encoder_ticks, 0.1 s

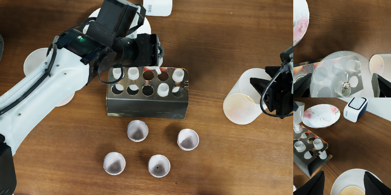R joints -31 73 55 -40 -54 -49, 319 -273 229, 67 55 -49, 62 -79 -4, 44. L joints -31 101 81 -30 14 -32, 394 -23 188, 42 -52 -74, -18 -85 49, 66. Camera 4 3 856, 38 -4 -92, 1 -100 4
1696,2874,2669,1592,1429,1491,44,1694,3199,2975,1709,2202,1685,66

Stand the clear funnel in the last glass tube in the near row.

1696,2874,2669,1592,1429,1491,45,1630,3098,2862,1813,2175,2031,62
